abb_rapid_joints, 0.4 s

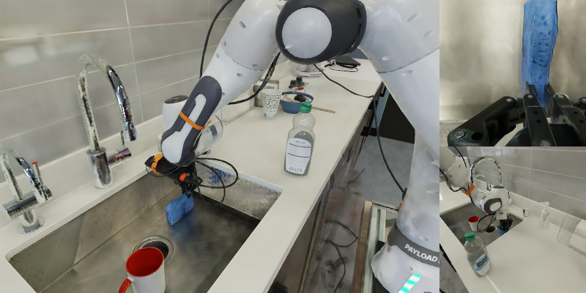R joints 14 41 -16 -109 10 150 90, 626 -32 -98, 1 -8 -100, 99 -11 2, 13. Camera 172 549 477, 43 -77 -48, -87 -49 0
MoveAbsJ [13.6,40.7,-15.7,-109.3,10.5,149.7,89.8], vmax, fine, tool0;
g_MoveTo 13.3;

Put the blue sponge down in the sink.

MoveAbsJ [12.4,42.3,-13.9,-106.4,11.8,150.3,87.5], vmax, fine, tool0;
g_MoveTo 0.0;
